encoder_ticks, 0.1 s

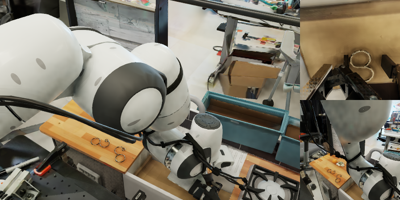R joints -15 75 -1 -87 -1 164 -15, 596 -170 28, 2 -3 -100, -1 100 -3, 58. Camera 80 -349 882, 61 45 -65, 60 -80 0
1883,2899,2032,1062,2041,3917,1878,58

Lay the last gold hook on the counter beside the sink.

1883,2916,2031,1073,2046,3943,1886,58
